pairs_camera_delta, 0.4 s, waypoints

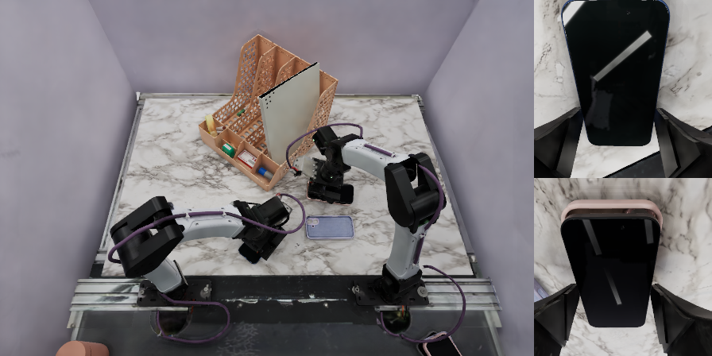R 208 39 1051, -15 46 88, 18 -86 48, 71. L -30 201 971, 18 29 94, 76 57 -32, 71. Camera 958, 1 -50 -87

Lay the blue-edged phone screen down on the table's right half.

R: position x=-3 y=-2 z=-2 rotation rx=+0.1 ry=-0.2 rz=+0.2 grip=-14 | L: grip=-14
